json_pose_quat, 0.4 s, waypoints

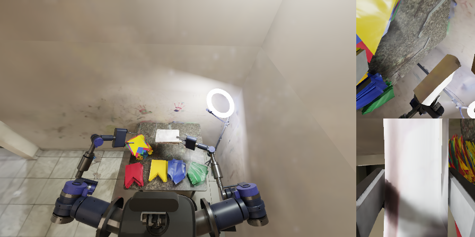R 580 -78 230, 34 94 -4, -6 -2 -100, 42. L 575 316 245, 39 -70 -60, 72 -18 67, 82. Camera -96 -66 1356, 63 -1 -78, 1 -100 2
{"right": {"position": [0.580, -0.078, 0.230], "rotation": [0.686, -0.706, 0.145, -0.102], "gripper": 0.042}, "left": {"position": [0.575, 0.316, 0.245], "rotation": [0.446, 0.766, 0.462, -0.017], "gripper": 0.082}}

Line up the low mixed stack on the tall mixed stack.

{"right": {"position": [0.581, -0.080, 0.236], "rotation": [0.689, -0.703, 0.144, -0.106], "gripper": 0.000}, "left": {"position": [0.579, 0.377, 0.193], "rotation": [0.274, 0.693, 0.665, -0.045]}}
